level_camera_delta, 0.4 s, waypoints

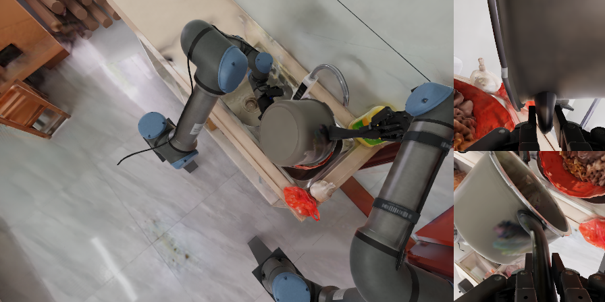R 433 697 219, -67 75 -5, 67 56 -49, 21. L 223 989 317, 29 -7 -95, -87 -44 -24, 20. Camera 1819, 0 97 22, 100 0 0

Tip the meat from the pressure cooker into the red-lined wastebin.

R508502502499500503479 L503499501499500503480
